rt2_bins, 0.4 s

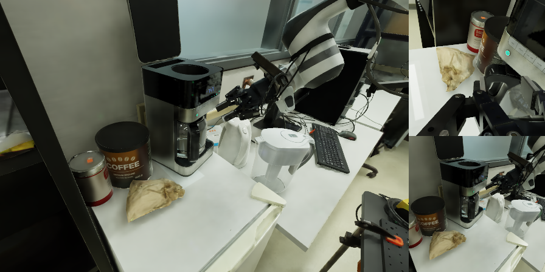R 687 43 255, 57 69 -45, 81 -55 18, 45. Camera 430 520 523, 46 -70 -55, -80 -59 8

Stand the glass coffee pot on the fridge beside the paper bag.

0 133 134 95 139 143 121 124
